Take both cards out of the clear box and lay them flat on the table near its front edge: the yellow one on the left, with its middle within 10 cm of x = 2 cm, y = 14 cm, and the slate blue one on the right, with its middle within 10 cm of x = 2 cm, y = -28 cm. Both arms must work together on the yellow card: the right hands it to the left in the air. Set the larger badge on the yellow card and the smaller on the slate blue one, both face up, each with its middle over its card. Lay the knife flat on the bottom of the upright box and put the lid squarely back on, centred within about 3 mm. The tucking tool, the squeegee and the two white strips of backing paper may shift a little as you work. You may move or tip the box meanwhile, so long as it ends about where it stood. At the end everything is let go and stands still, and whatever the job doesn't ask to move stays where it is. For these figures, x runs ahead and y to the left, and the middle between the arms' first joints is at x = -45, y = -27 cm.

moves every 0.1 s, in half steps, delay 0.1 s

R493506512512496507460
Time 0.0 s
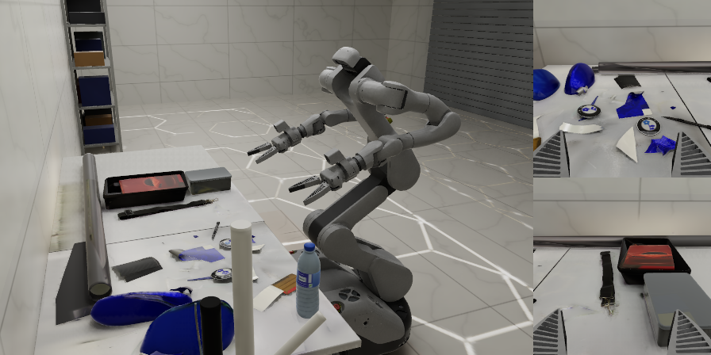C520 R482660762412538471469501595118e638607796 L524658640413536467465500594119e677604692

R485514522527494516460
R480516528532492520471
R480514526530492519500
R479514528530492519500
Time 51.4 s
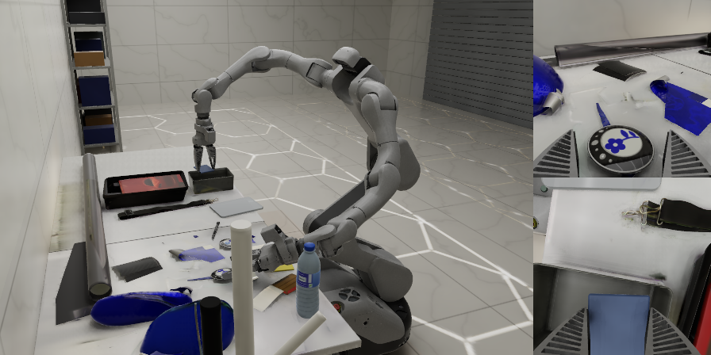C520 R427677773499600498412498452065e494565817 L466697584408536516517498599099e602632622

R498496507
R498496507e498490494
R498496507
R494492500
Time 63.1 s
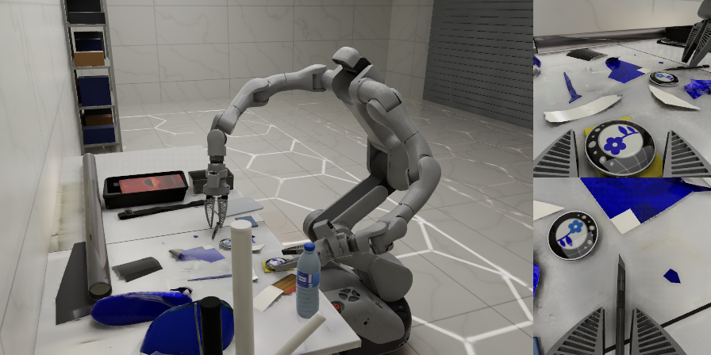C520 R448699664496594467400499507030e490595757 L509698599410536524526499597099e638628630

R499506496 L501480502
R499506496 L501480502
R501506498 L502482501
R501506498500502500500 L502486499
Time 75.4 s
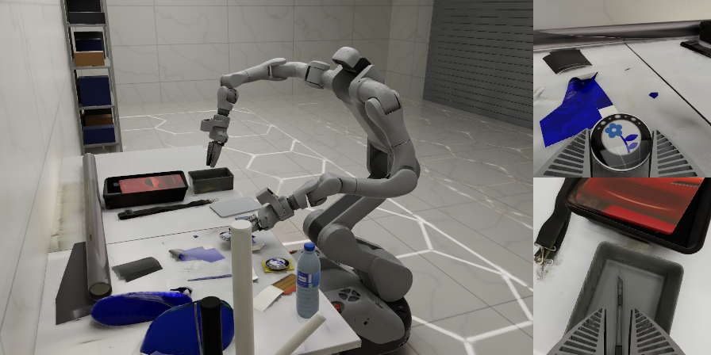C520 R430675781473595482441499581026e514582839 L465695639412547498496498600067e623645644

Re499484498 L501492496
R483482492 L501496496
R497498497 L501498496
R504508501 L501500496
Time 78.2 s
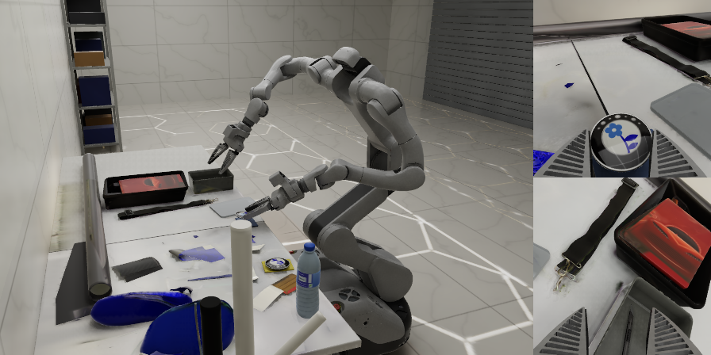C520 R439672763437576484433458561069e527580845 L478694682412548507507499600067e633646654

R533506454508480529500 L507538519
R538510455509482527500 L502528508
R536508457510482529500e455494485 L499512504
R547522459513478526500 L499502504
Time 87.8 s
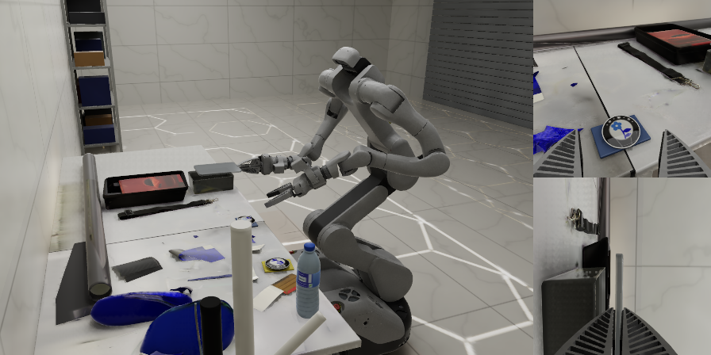C520 R465680786406494465505400503007e598622839 L499680684412547507508499600089e654633655

R503504503
hold
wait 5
R487506505502502501494
R476516510505500503494
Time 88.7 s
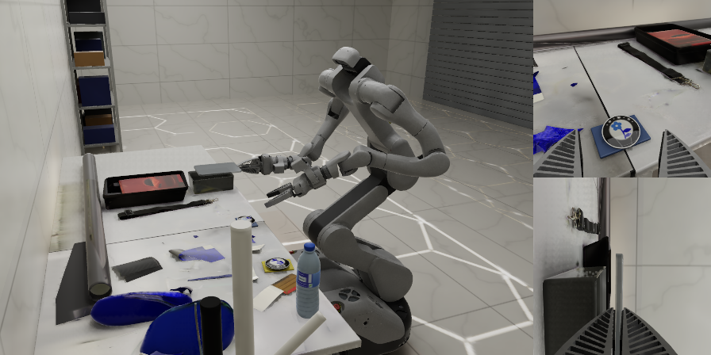C520 R465681787406494466505400503007e599623838 L499680684412547507508499600089e654633655

R468518511507500502494
R470516506
R481510499502498501494e493522483
R489510499e501520481
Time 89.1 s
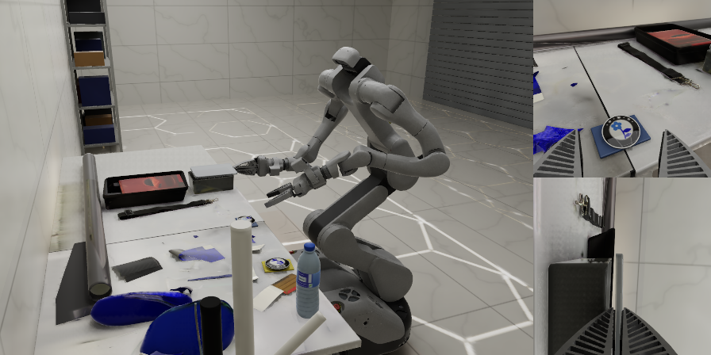C520 R460684790406495466506400499007e596626837 L499680684412547507508499600089e654633655

R490510503
R494510502
R496508499
R498504501
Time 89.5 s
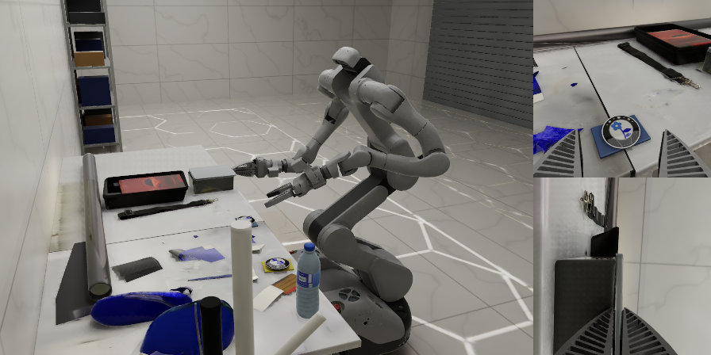C520 R458687791406495466506400499007e596629834 L499680684412547507508499600089e654633655

R497500503e503508489
R497498503e505510488
R495500505
R494500508
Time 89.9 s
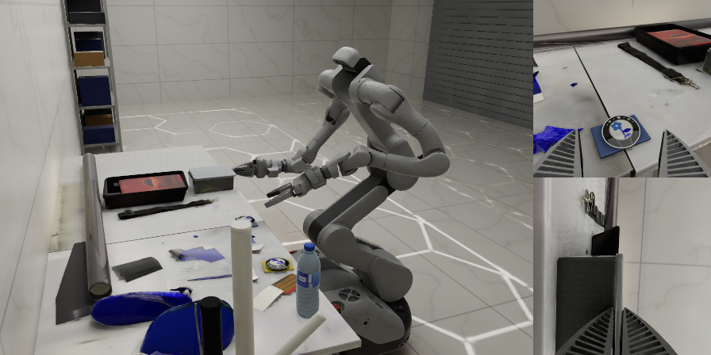C520 R458687792406494465506400499007e597630833 L499680684412547507508499600089e654633655

R494498508
R495500503
R495502503496500499494e503510489
R494504502493500498494e503512487
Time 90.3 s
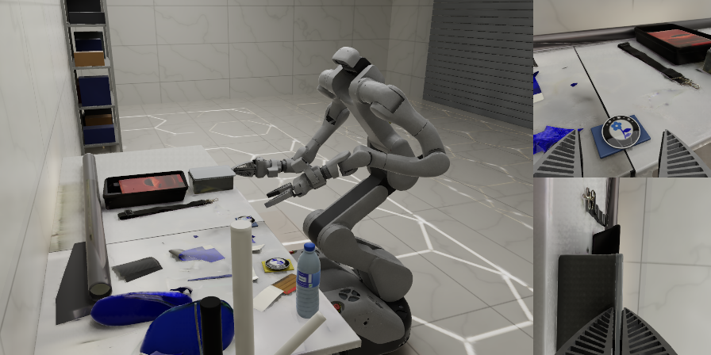C520 R457687793407495465506400499007e596630833 L499680684412547507508499600089e654633655

R496504499493500498494
R496502499
hold
R498498501500502500520
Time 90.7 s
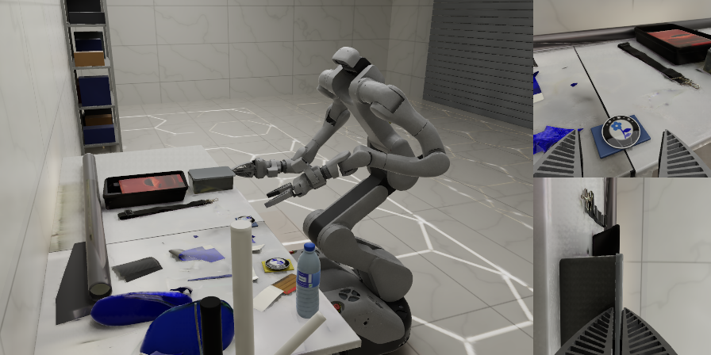C520 R457688793407495465505400503007e597631831 L499680684412547507508499600089e654633655

R498498501500502500520
R498498501500502500516
hold
hold
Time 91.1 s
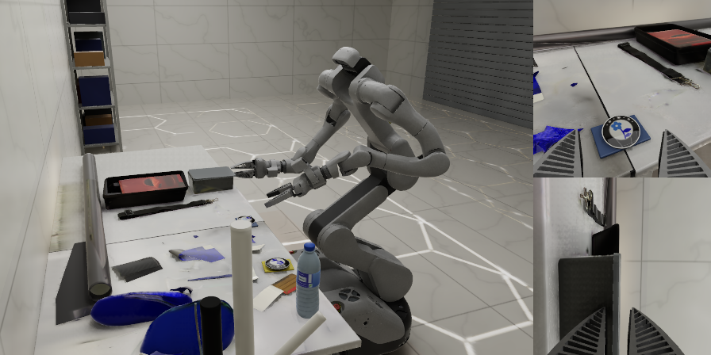C520 R457688793406495465505400503024e597631831 L499680684412547507508499600089e654633655

hold
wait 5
R511500503
R522500507
R516516506501498498500
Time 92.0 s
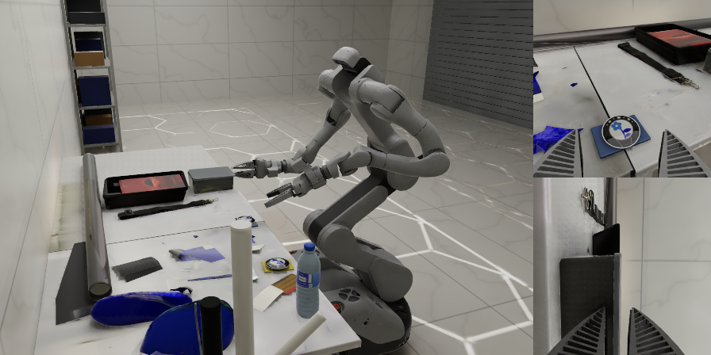C520 R458688793406495466504400503024e597631831 L499680684412547507508499600089e654633655

R505530503502498493500
R493522496
R487508491e496514486
R483500490e496516485
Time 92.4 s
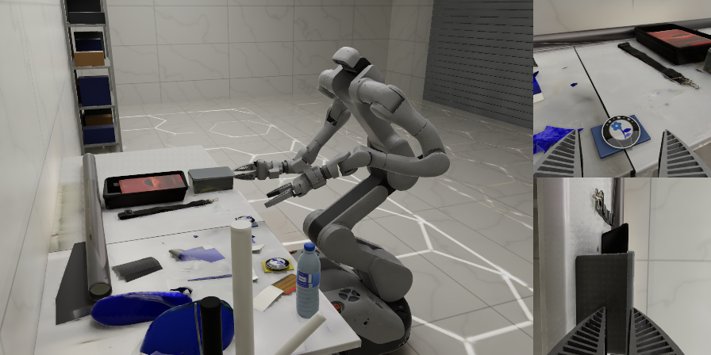C520 R459692794406498465501400501024e597631831 L499680684412547507508499600090e654633655

R481498492
R481498492
R481496492
R488498493
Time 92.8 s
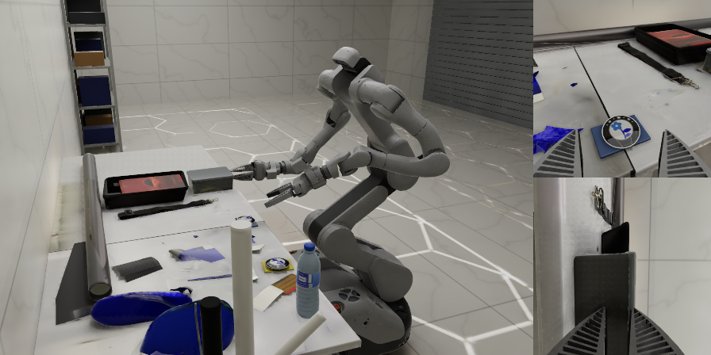C520 R456692793406498466501400502024e597633830 L499680684412547507508499600090e654633655

R495498495
R515496502
R533492508
R537478513500498500536
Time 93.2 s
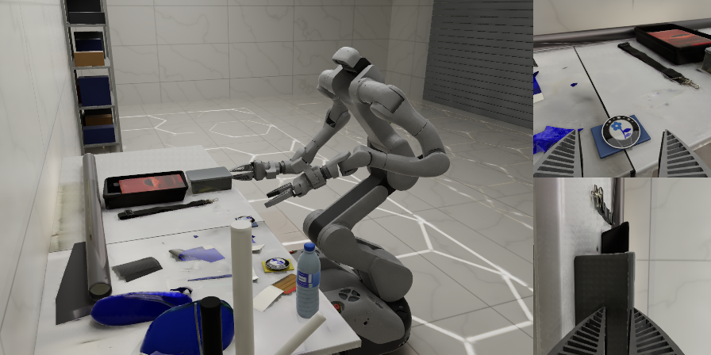C520 R456692794406498466501400502024e597632830 L499680684412547508508499600090e654633655

R533468516500498500536
R528458520500500500519
R524452521e533462514
R516472512
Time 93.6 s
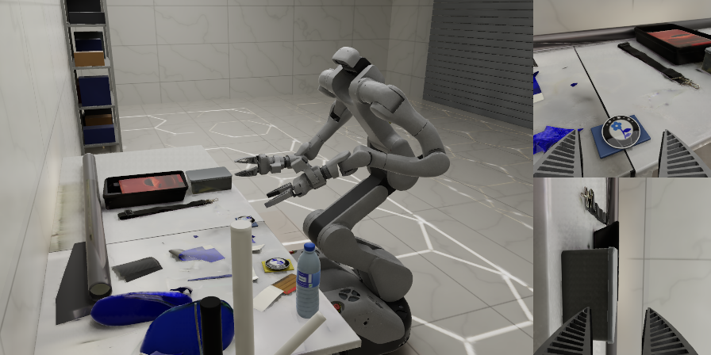C520 R462684798406498466502400501059e602626833 L499680684412547508508499600090e654633655

R510496499
R503502497
R501500496
R501498496
R501498496
hold
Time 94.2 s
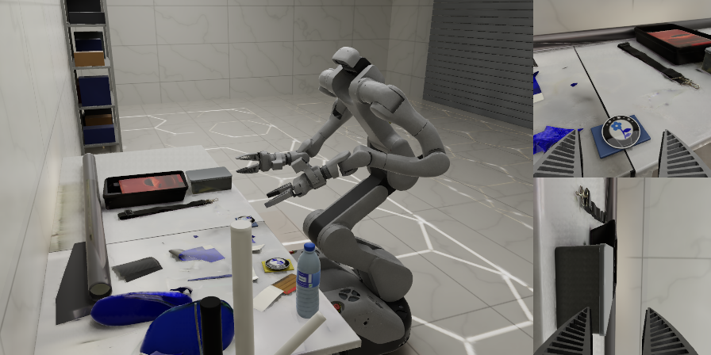C520 R463682799406498466501400501059e605624834 L499680684412547508508499600090e654633655

hold
hold
hold
hold
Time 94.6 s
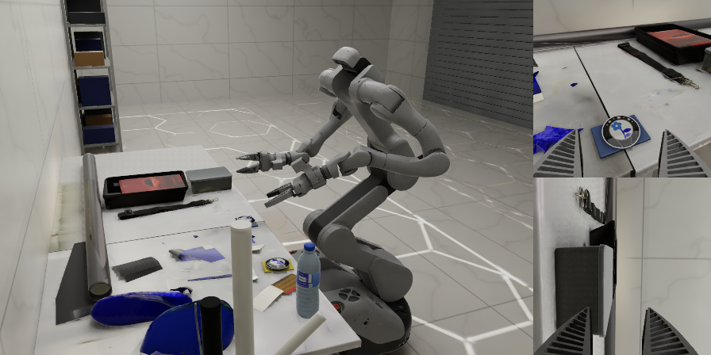C520 R463682799406498466501400501059e605624834 L499680684412547508508499600090e654633655

hold
hold
hold
hold
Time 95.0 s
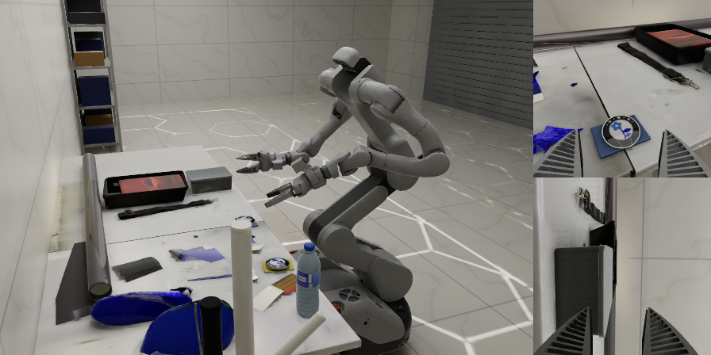C520 R463682799406498466501400501059e605624834 L499680684412547508508499600090e654633655

hold
hold
hold
hold
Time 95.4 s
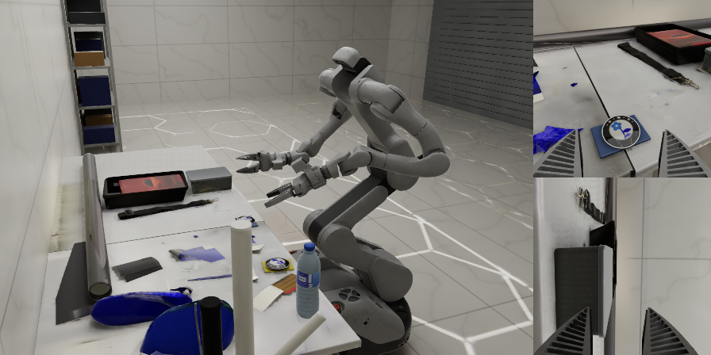C520 R463682799406498466501400501059e605624834 L499680684412547508508499600090e654633655

done
